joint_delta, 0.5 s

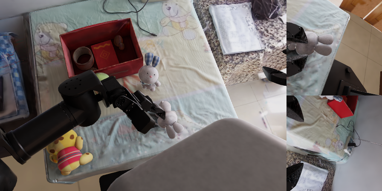R joints 4 -8 -47 -129 31 48 93, 377 -441 231, 75 33 -58, 39 -92 -1, 92. L joints -55 34 -83 -95 -7 -12 -61, 296 -59 84, -31 -50 -81, -46 82 -33, 26. Camera 150 38 868, 31 -8 -95, -25 -97 0

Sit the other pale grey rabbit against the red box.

L436266476748527534294566
